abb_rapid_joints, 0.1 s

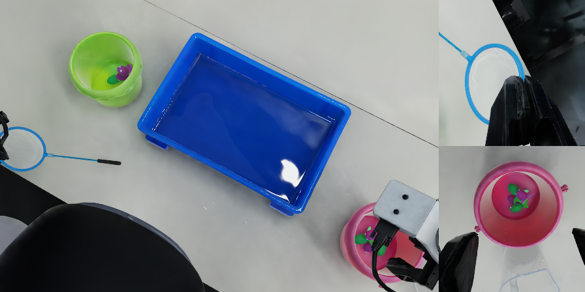R joints -80 -97 75 -12 26 29 71, 237 -259 163, 1 11 -99, 99 -16 -1, 79. L joints -54 107 -90 25 -4 -73 -44, 96 318 110, -19 -34 -92, -86 51 -1, 3. Camera 111 -44 744, 22 11 -97, 44 -90 0
T_ROB_R: MoveAbsJ [-79.6,-96.8,74.7,-12.0,26.3,28.9,70.6], vmax, fine, tool0;
T_ROB_R: g_MoveTo 79.0;
T_ROB_L: MoveAbsJ [-53.6,107.2,-90.1,24.7,-4.3,-73.1,-43.6], vmax, fine, tool0;
T_ROB_L: g_MoveTo 3.4;

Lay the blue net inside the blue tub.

T_ROB_R: g_MoveTo 79.6;
T_ROB_L: MoveAbsJ [-58.1,109.8,-86.6,18.1,-20.6,-68.7,-62.9], vmax, fine, tool0;
T_ROB_L: g_MoveTo 0.0;
